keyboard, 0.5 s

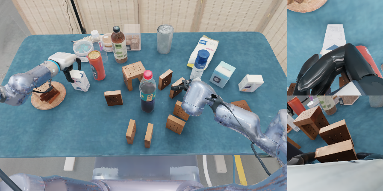R 139 641 455, -72 45 52, 69 41 60, 74, tips -14 85 127, -23 147 140, -27 79 86, -39 82 70, -56 79 65. L -305 617 505, 26 96 -5, 20 0 98, 63, tips 11 88 124, 28 141 140, 30 80 88, 41 82 68, 57 79 64. Camera 712, -1 84 54, 100 2 0

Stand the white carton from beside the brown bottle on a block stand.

R> f1 z25 thumb -1 -8 6 index 1 10 -2 L> f3 x63 thumb -3 8 -11 index 0 -13 -1
